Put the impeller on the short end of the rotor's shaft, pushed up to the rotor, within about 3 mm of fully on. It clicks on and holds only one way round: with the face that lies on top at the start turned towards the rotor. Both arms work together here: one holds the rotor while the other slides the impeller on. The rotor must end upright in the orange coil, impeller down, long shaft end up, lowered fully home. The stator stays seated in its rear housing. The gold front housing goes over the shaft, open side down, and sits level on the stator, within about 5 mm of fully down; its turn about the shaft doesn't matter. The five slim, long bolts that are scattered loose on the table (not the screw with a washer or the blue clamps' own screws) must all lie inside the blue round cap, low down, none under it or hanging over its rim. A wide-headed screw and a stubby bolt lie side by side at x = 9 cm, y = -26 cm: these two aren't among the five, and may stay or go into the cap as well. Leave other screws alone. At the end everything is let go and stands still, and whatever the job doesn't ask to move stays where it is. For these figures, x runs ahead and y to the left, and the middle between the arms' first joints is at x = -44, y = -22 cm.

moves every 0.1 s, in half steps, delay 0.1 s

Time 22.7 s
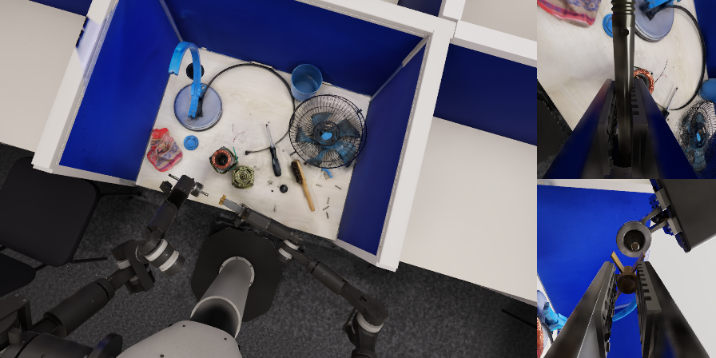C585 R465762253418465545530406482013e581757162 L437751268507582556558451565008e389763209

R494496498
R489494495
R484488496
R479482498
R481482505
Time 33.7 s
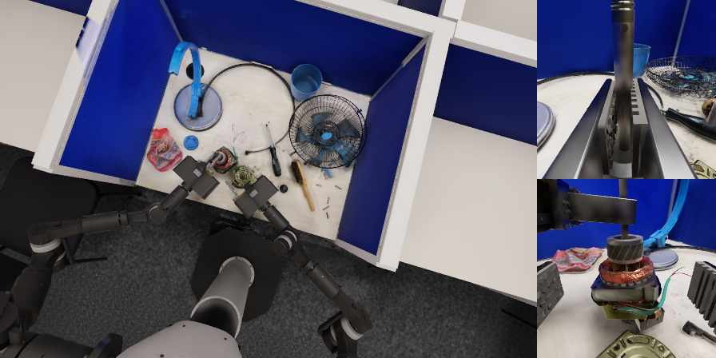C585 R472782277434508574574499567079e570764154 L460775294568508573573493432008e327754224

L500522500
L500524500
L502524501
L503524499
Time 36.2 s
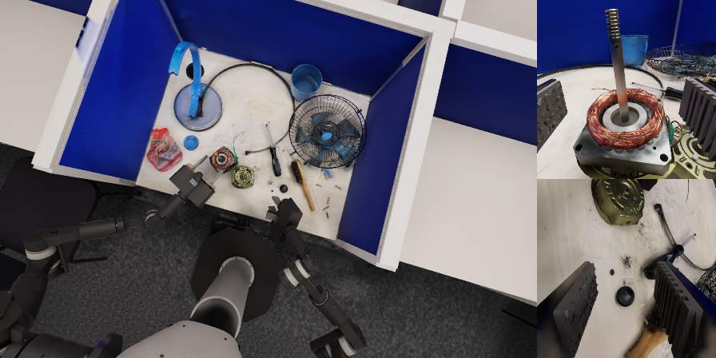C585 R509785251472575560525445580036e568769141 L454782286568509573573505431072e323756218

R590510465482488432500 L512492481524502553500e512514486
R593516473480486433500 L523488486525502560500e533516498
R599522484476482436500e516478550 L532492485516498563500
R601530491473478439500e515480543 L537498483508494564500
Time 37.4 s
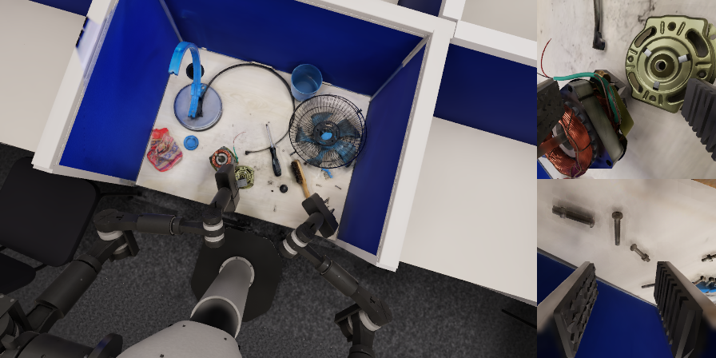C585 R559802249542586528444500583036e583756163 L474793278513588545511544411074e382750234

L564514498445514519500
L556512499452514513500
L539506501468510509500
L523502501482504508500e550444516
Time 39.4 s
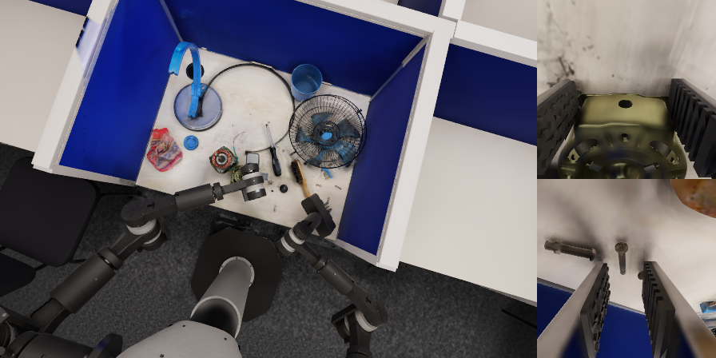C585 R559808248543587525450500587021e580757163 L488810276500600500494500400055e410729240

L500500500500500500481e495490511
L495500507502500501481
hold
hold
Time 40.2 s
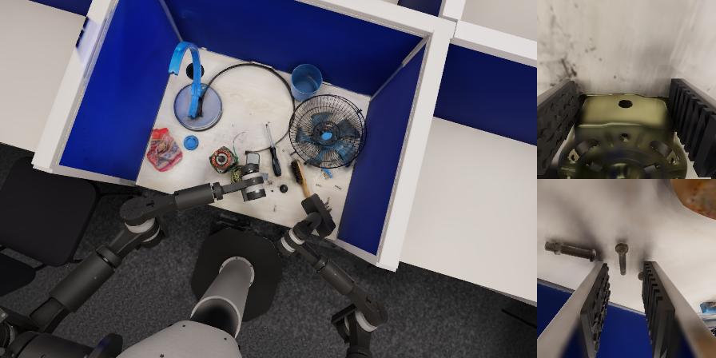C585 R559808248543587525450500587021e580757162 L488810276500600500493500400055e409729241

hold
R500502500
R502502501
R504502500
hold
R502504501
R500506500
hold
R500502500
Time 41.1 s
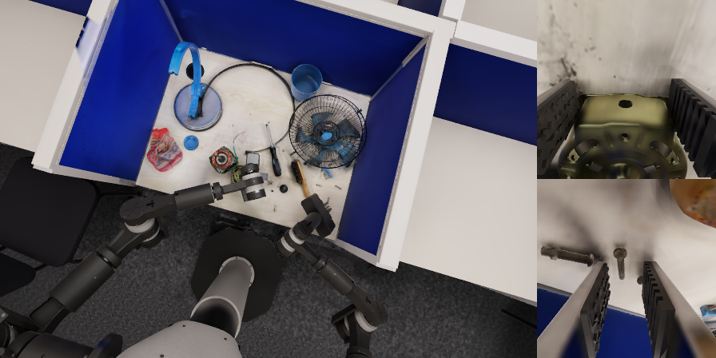C585 R559809248543587525450500586021e580757162 L488810276500600500493500400055e409729241

R500504500
R500506500
R500506500
hold
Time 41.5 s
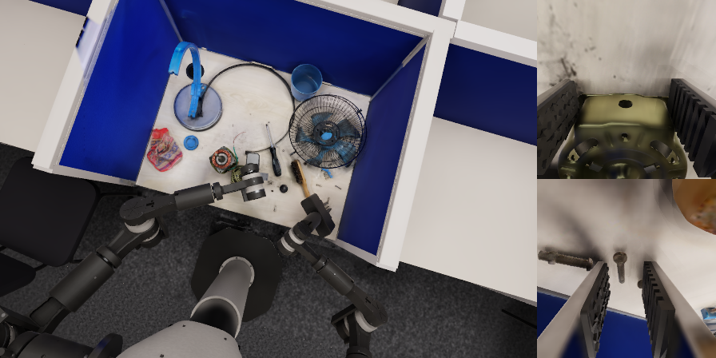C585 R559810248543587525450500586021e580757162 L488810276500600500493500400055e409729241

R500500500
hold
R500500500
hold
R500500500500500500479
R500500500500500500479
R500500500500500500495
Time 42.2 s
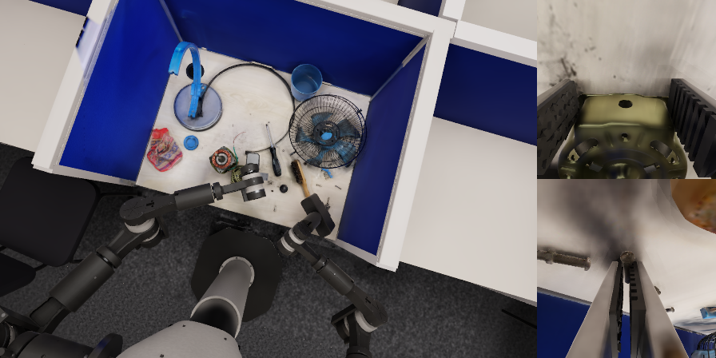C585 R559810248543587526450499586004e580757162 L488810276500600500493500400055e409729241

hold
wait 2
R502490501 L505498493
R501478503 L511494489
R483466504499492502498 L515484485
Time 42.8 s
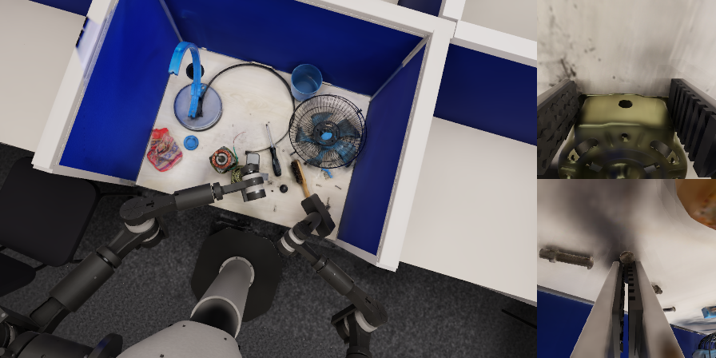C585 R559809247543586525450500587003e580757162 L488810276501600501494501400055e410728241

R464458503497486503498 L519476480
R436458502494474504498 L516454483500508500490e502472520
R412460503491462505498 L510434487500512500490e495464533
R392468506493454508498 L507406494502526501490
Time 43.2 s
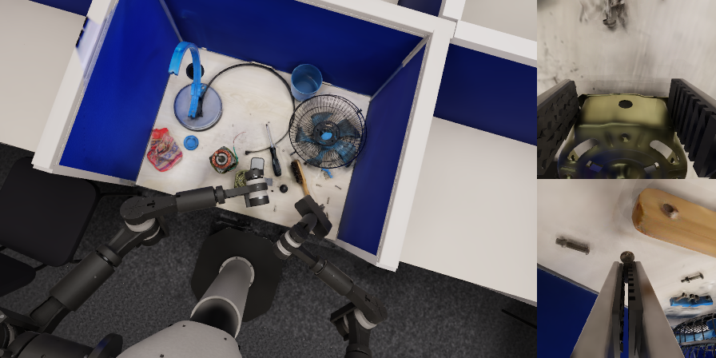C585 R550802247538589527438502578003e578756165 L492803270501600499490499401055e410725243

R378476508494448509498e456502517 L500392494501540498490
R374484507497448507498e452506513 L496382494501550498490
R370492505499450508498 L489378495501558498490
R374500507500448504498 L489392500501552498490
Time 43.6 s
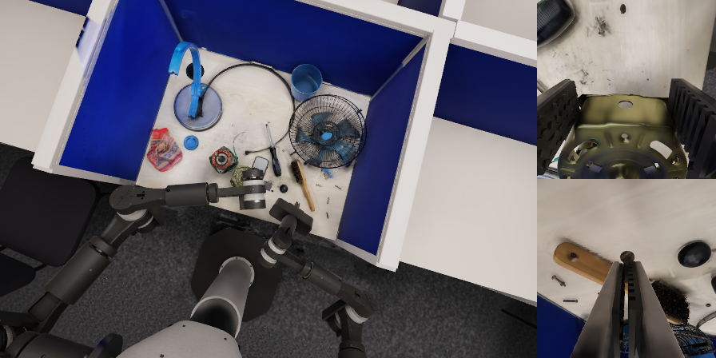C585 R525797249521591535413501549003e571755170 L491781268500600499459499409055e408716251

R377506510503450503498 L491406501503544499490e487438536
R379512511506452502498e457500510 L494436500503530499490e491448527
R377516510508450501498e456502508 L493460506504518502490
R380520514512452498498 L497482503502510501490
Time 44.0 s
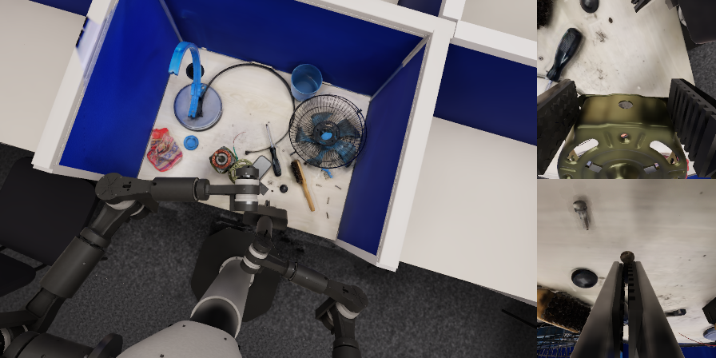C585 R497799252503591542401498511003e563754174 L489763268501600500434500425055e405706257

R389524513512456496498 L501494503
R412528509510466497498
R434528508507474499498 Le497484507
R463530500503486497498 Le496482509
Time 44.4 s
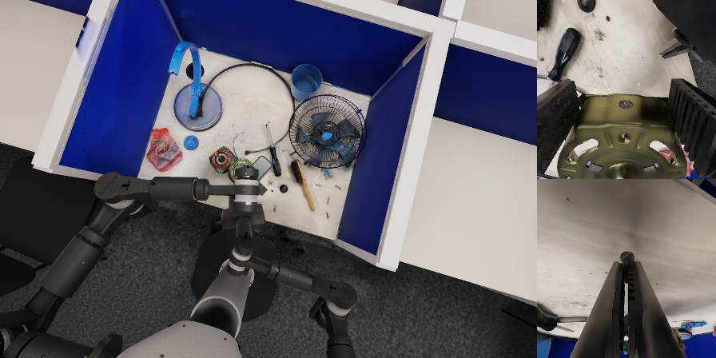C585 R475805254490587547402499481003e556754176 L489762267500600500432500427055e405705258

R484528496501496498498 L496498505
R495520496
R501510498
R500504500
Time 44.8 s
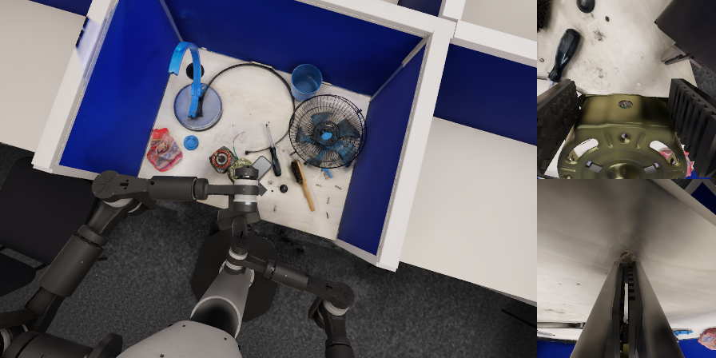C585 R472809254489587548403500477003e554754176 L488762267500600500431500427055e405703259

hold
hold
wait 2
L498496504e498504499
L493486517500506496490e493522497
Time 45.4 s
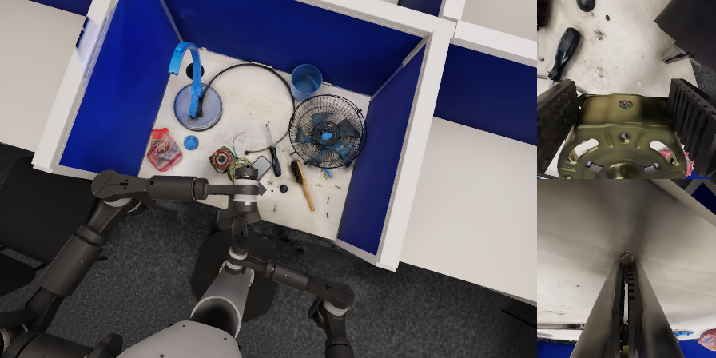C585 R472809254489587548403500477003e554754176 L488762268500600500431500427055e404704259

L482478534499512491490e481544494
L467476549498510488490e471560491
L445482562498508488490e465572486
L423494568496504490490e463578480
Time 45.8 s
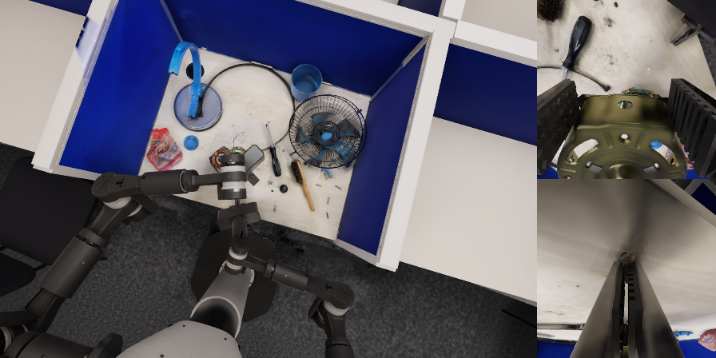C585 R472810254489587548403500477003e554754176 L482757277506600501426505433055e400712257

L408508566494500493490e462576476
L404520556493496495490e467568476
L415524539493494497490e472554478
L444520520494496500490e485532485
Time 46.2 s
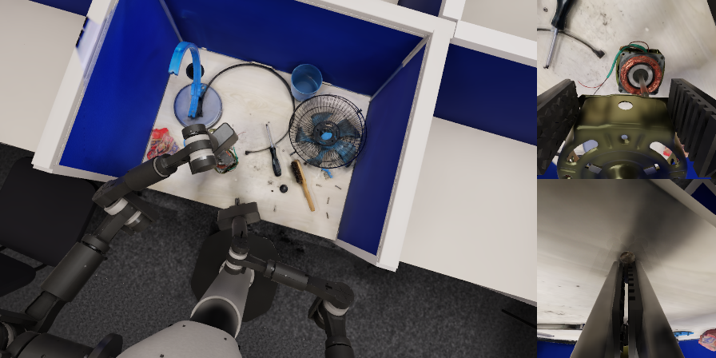C585 R472810254489587548403500477003e554754176 L463758291510600499426506433055e393726253

L481508505e494512493
hold
hold
hold
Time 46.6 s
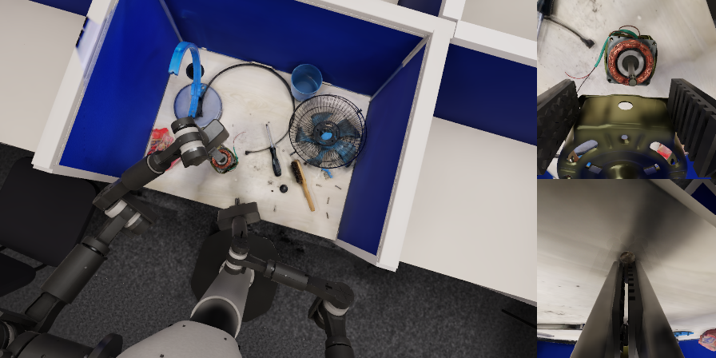C585 R472810254489587548403500477003e554754176 L458760293510599497427505432055e391730252

hold
R502500501500500500514 L507506492
R504498502499500502511 L513514484
R502488501 L523524470503500499490
R499480502 L532534459
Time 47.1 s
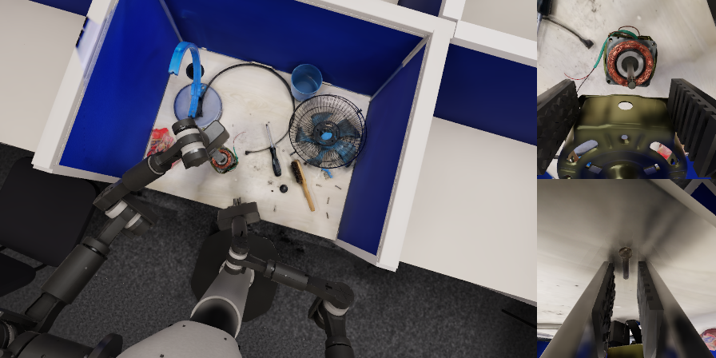C585 R472809254488587548403500476014e554754176 L459761291510599497427505432055e391731251

R515472500501508498500 L527538461e492518488
R533466498499514497500 L518536471e485512494
R559466492495526496528 L503532486
R582464490496538494528 L498530495
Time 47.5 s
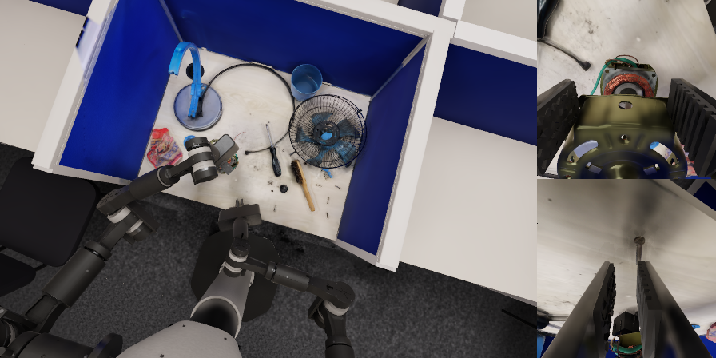C585 R476804253494588547401501484021e555754176 L465768284511599498427506432055e392735247

R599476484494548493512 L498526499
R609488477491554494500 L499522497
R613492477493556495500 L500512500e485496509
R617494479495558496500 L501504503e485490515
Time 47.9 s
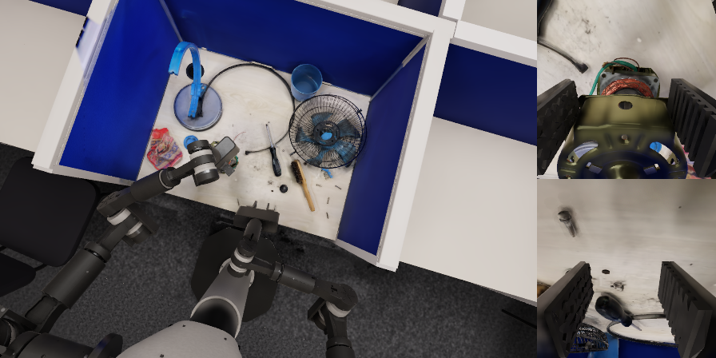C585 R499798249516590542403507522041e557755174 L465773283511599498427507432055e390736246

R620498480496558498500 L498502506
R622502481498560499500
R620506480499562502500
R617508479502562505500
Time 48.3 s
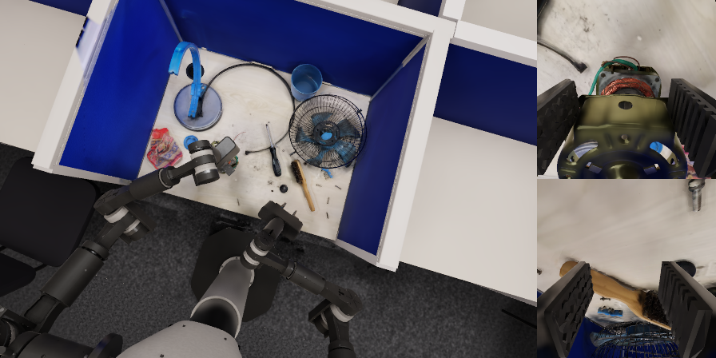C585 R524797245533590529423508563041e561758169 L465774284510599498427506432055e389735248

R619514477503564508500e513520462 Le487494510
R619518477503566510500e511520463 Le487492512
R601522481501558513500 L497500503
R584522485502550516500
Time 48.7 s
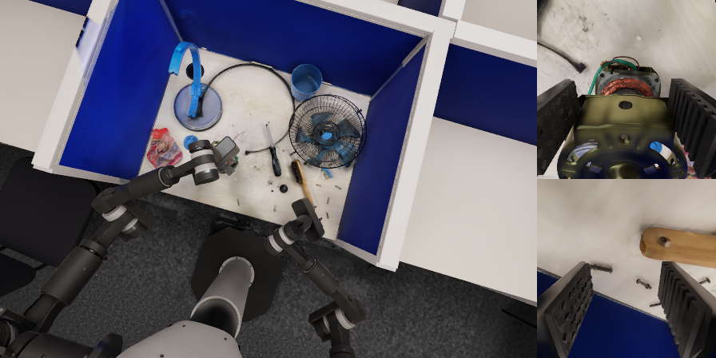C585 R549800241538592514461502592041e565761163 L465774284510599498427506432055e388735249

R558514489503534510500
R537508494500520504500
R519504497499510502500
R505500498
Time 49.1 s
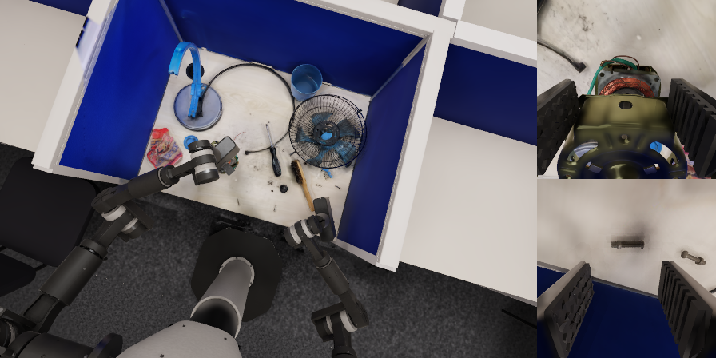C585 R561803239534594506483500598041e568762160 L465774284510599498427506432055e388734249

R500500500
hold
R501508503 L500510500500498500490
R501518503500496500500 L501520498
R502528501 L501536498500496500490
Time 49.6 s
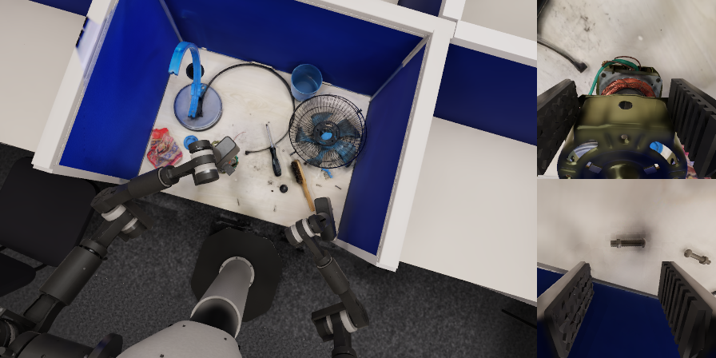C585 R561804239534594506483500599041e568762160 L466775284511599498427507432055e387735249

R504534500 L503548499500494500490
R503526499 L503548499
R501516498 L503546497497496501490
R501508498 L504536495e492504499
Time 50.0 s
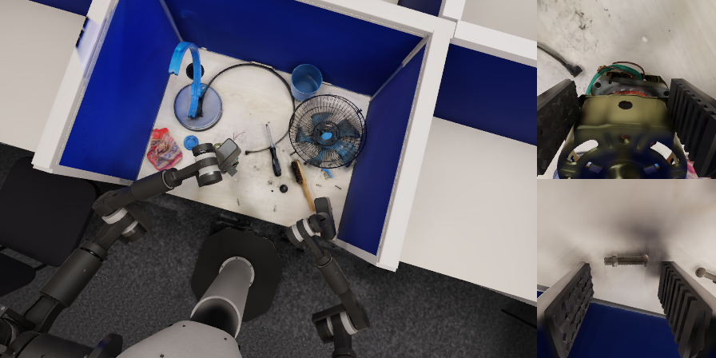C585 R562810239534594506482500598041e568763158 L466784284511599499430507429055e387737247

L502528494e490500503
R500502500500500500460 L498516499
R500502500500500500460 L500510500
R500500500500500500476 L500506500
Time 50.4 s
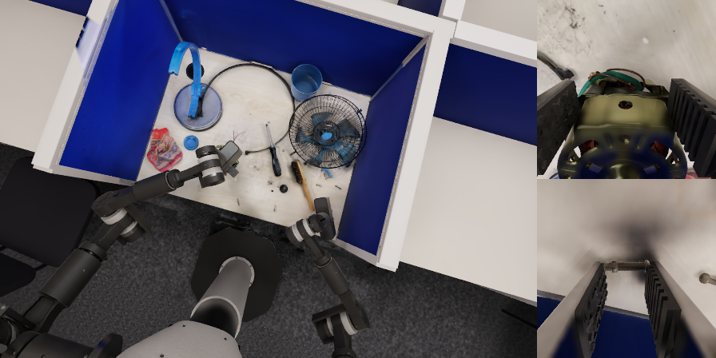C585 R562810239534594506482500598024e568763158 L467789284511599499430506429055e386738246

R500500500500500500477 L500502500
R500500500500500500477
R500500500500500500477
L500500500500500500516
L500500500500500500516
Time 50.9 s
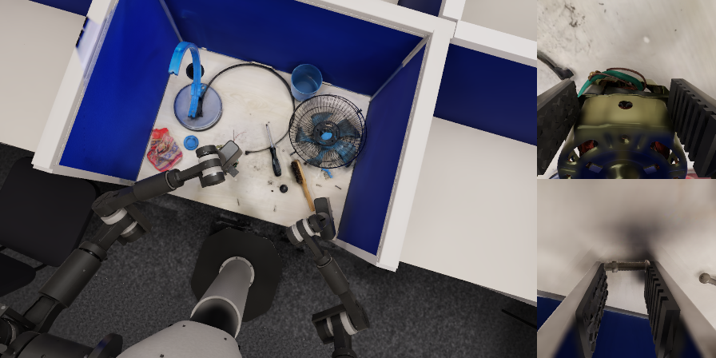C585 R562810239534594506482500598023e568763158 L467789284511599499430506428058e386738246

L501500498500500500508
hold
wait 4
L506492496
L512484492501502498500
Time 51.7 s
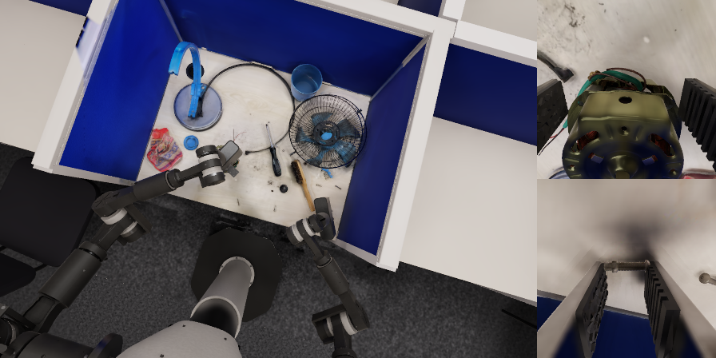C585 R562810239534594506482500598023e568763158 L467789284510599498431506428070e386738246

L519480486
L520482478
L521492465507508505466
L518502456513514510466
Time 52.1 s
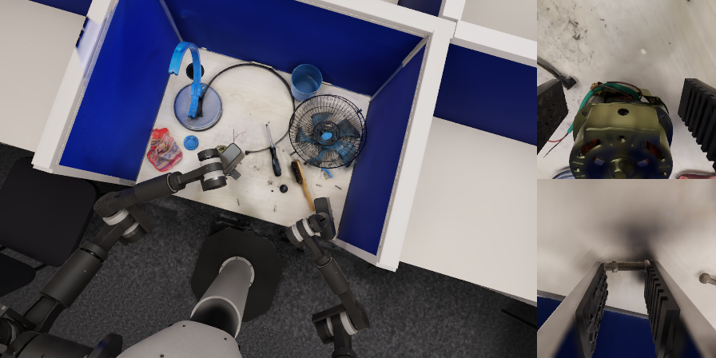C585 R562810239534594506482500598023e568763158 L469786280510599499430507429062e388738246

L513522443524526516482e511506489
L508538434531536524500e511508485
L500550431538542528500
L501556425540544529500
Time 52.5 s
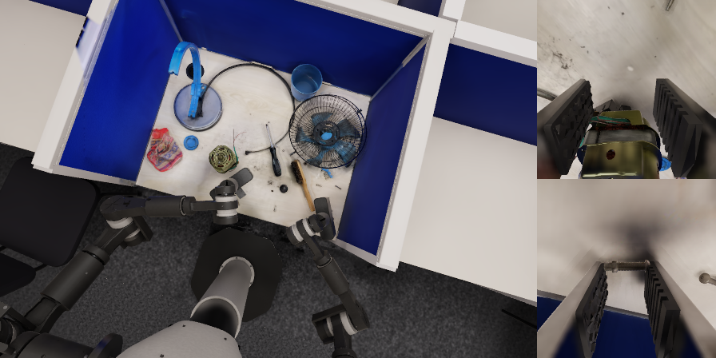C585 R562810239534594506482500598023e568763158 L472791269498598519415508447037e391739243

L499552428534540527500
L499544439530536523500
L500532457520524515500
L501520472511514509500
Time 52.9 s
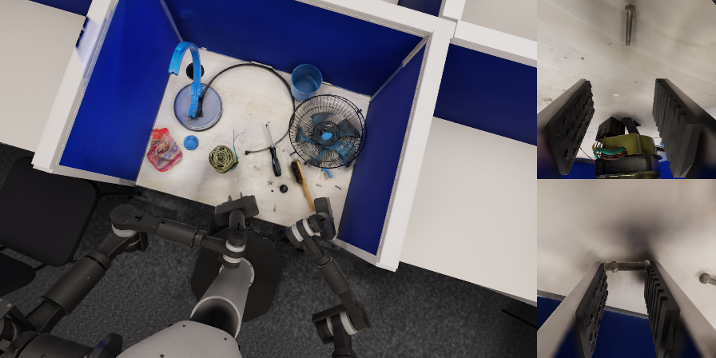C585 R562810239534594506482500598023e568763158 L471801256489589544404502473037e394743237

L499508487507506505500
L500502496e502494505
Le501492509
hold
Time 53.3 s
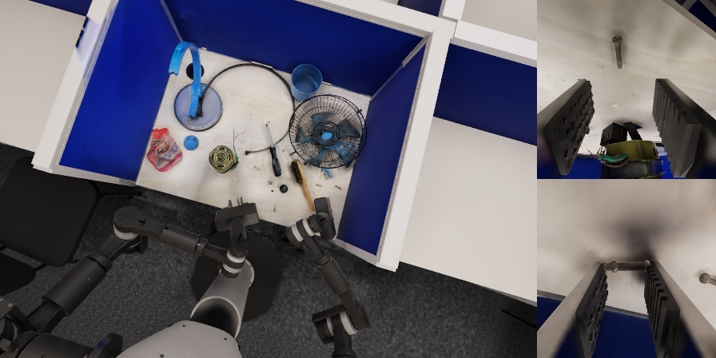C585 R562810239534594506482500598023e568763158 L471803254488586549402499478037e396744235

hold
hold
hold
L501512503498500499485
L504522506499498497485
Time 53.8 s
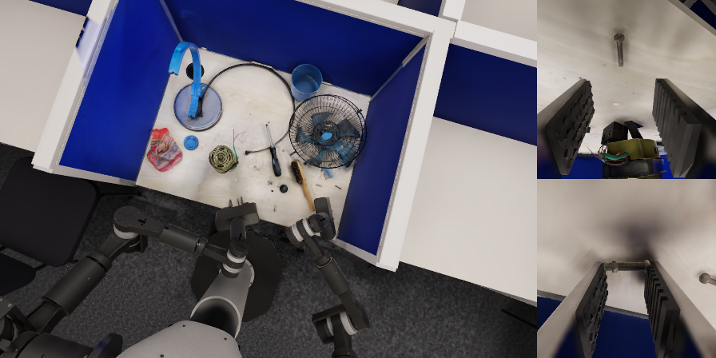C585 R562810239534594506482500598023e568763158 L472803254489587549402500479032e396743235

L502530505500498500495
L502534505
L501526503
L497514501
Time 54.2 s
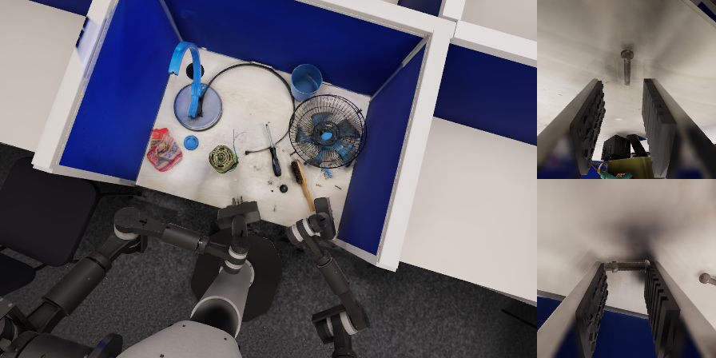C585 R562810239534594506482500598023e568763158 L472809255489587548403500478023e396744235

L497506501
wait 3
L500502500
L499502502
L497504501
L497504501
L497504501
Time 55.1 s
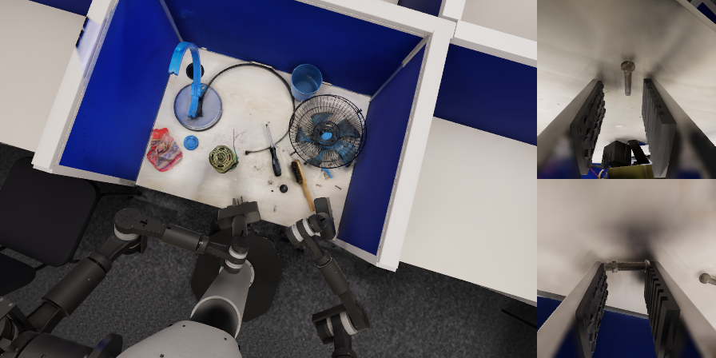C585 R562810239534594506482500598023e568763158 L472810255489587548402500478023e396745234

L500506500
L500506500
L500504500
L500500500
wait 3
L500502500500500500477
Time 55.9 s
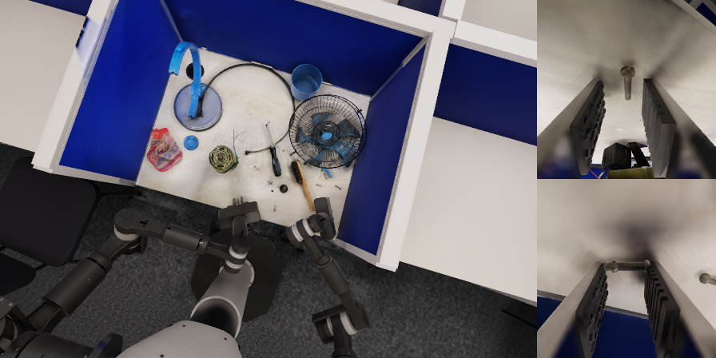C585 R562810239534594506482500598023e568763158 L472811255489587548402500478023e396745234

L500502500500500500477
L500500500500500500492
L497502503
hold
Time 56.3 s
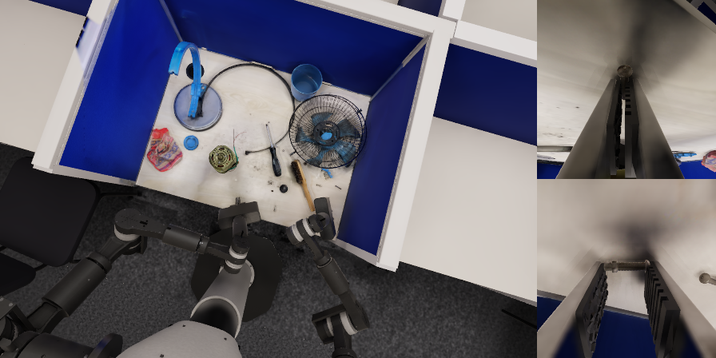C585 R562810239534594506482500598023e568763158 L472811255489587549402500478003e396745234

hold
R497488501 L499488502
R496476505502500501490 L498476504
R484468502502488501490 L483462510504494495498
R476464496498476499490 L467454517507488492498
R447472491497456497490 L435460527512480487498
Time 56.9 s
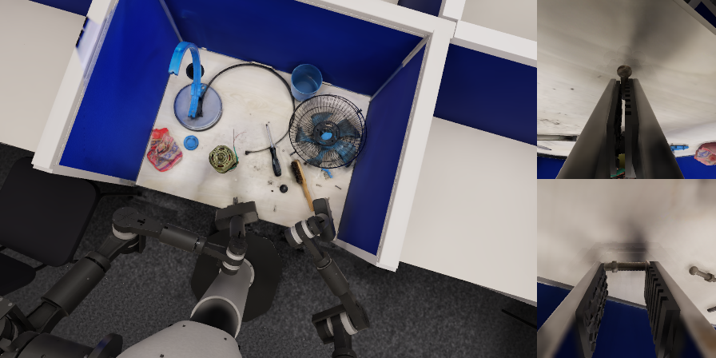C585 R560806239533594508477500597023e568763158 L470806255489586549403502475003e392745235

R422482490497438497490 L408464536517472485498
R407488490496428498490 L391470551515468485498
R404492491496424498490e492506488 L387476560514464482498
R402492497496422498490e490504494 L388484573509462484498
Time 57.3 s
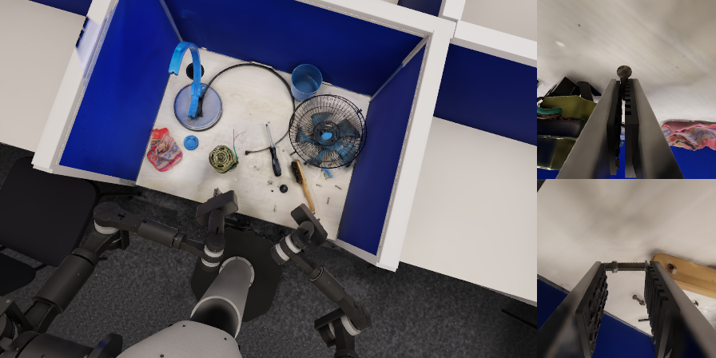C585 R543802238528594520434504575023e569763158 L451797265488581557412518456003e377747239

R402492501497424501490 L398490580503462486498
R405494506497422501490 L408496599499460493498
R404496508497422501490 L421502608491460496498
R404498513497424501490 L444512615483460504498
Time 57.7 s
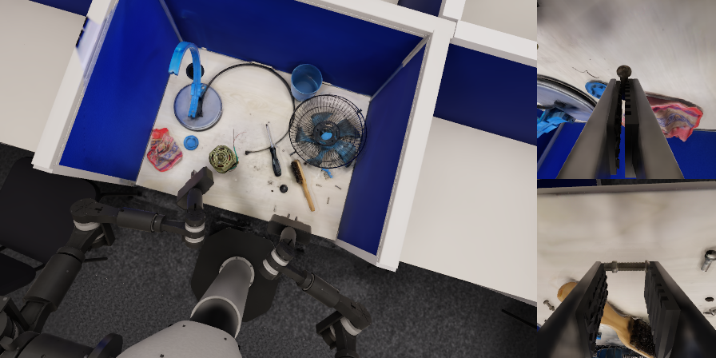C585 R521801238512595530403505524023e569762159 L431796283479582553430525433003e364747242

R404500517497424501490e491484533 L465518617477464510498
R408500525498424504490e489482539 L484524608478470512498
R407502527498424504490 L497528596479476513498
R411502533501424503490 L504526564485484509498
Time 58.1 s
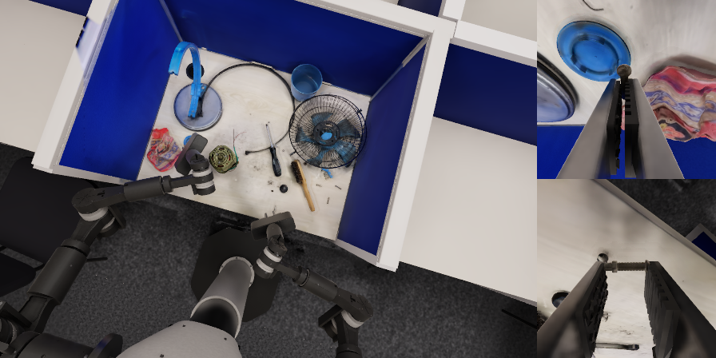C585 R501802241491596528407502464023e569758167 L422803306461587530449507414003e372739249

R410504535500424504490 L506520537493490506498
R412506540503426503490 L503518514496496505498
R413506544503426503490 L503514499
R430510539503440503490 L502508496
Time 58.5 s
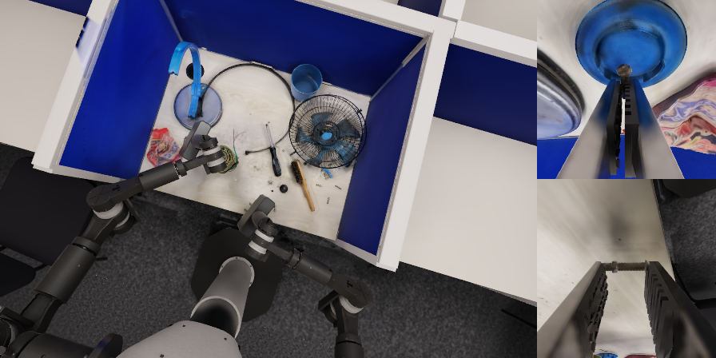C585 R481805248473595518444500417023e565749180 L423807313455586523454500411003e384733251

R445512534504456502490
R471522518502474501490
R485524505499490502490
R497518501
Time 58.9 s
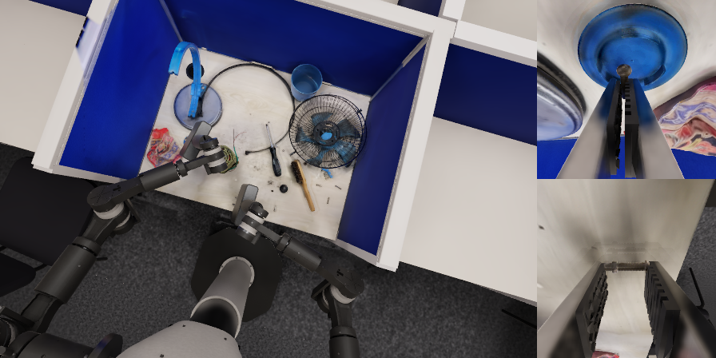C585 R471808253467594511470500405023e559743188 L423807313455586523454500411003e384733251

R506512502
R504506502e505490509
Re505490509
hold
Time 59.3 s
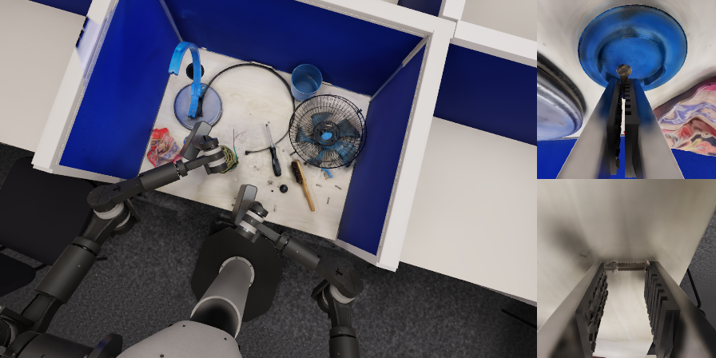C585 R470810253466594509471499404023e558743188 L423807313455587523454500411003e384733251

hold
hold
R502500501501500498514 L500500500500500500514
R502500501501500498511 L500500500500500500509
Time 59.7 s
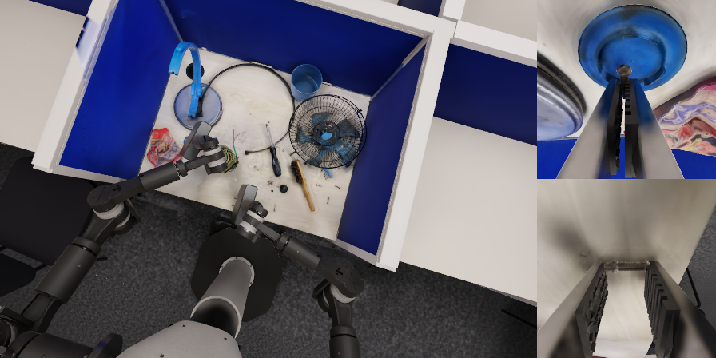C585 R470810253467594509471499404026e559743188 L423807313455587523454500411006e384733251

R500500500500500500505 L498488504
L496476505503498499500
R500490500 L495470487505504498524
R500480500e509484515 L492468467505512498524
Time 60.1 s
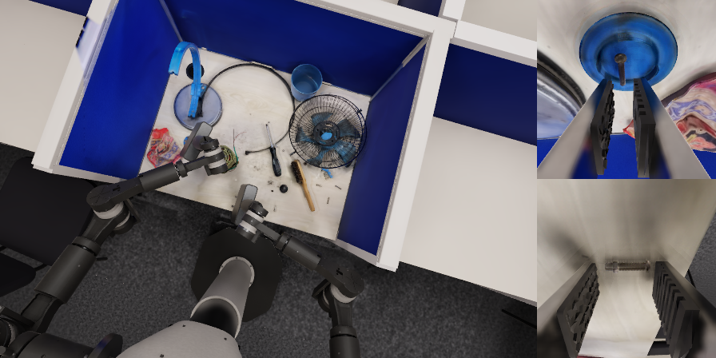C585 R470810253467594509471499404034e559742189 L424805312456587524453500412019e382734251

R516466504503510499500e526484511 L493466439507524499510
R535454510503518497500 L491466416510530497500
R561456503504536500500 L500474399510538497500
R585462498506552500500 L508480391511546500500
